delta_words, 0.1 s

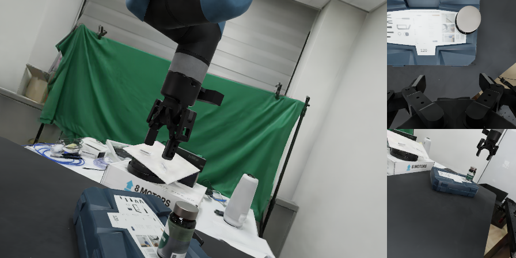R -50 78 467, 0 100 0, 59 1 -81, 85. Camera 385, 1 3 100, 93 -36 0

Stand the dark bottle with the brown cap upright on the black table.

R right 55 down 29 away 26 tipaway 0
